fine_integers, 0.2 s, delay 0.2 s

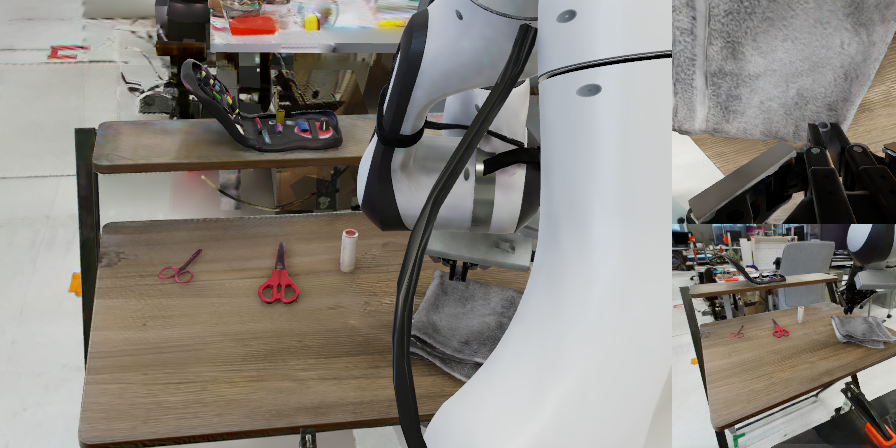R 615 -71 68, 31 -10 -95, 30 95 0, 11. Camera -254 204 704, 83 -10 -54, -9 -99 5
61466,-7082,6802,4244,27863,-734,1081

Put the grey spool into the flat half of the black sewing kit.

64052,-3075,11588,3473,28303,-502,18
